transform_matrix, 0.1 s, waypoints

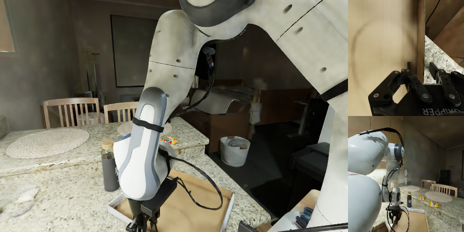R 372 221 -99, -22 -11 -97, -43 90 0, 45. Camera -4 403 443, 78 -55 -30, -57 -82 2
matrix: -0.876 -0.428 -0.223 0.372 -0.414 0.904 -0.106 0.221 0.247 -0.001 -0.969 -0.099; gripper: 0.045

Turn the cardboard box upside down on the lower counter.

matrix: -0.875 -0.430 -0.223 0.371 -0.416 0.903 -0.107 0.220 0.248 -0.001 -0.969 -0.096; gripper: 0.005
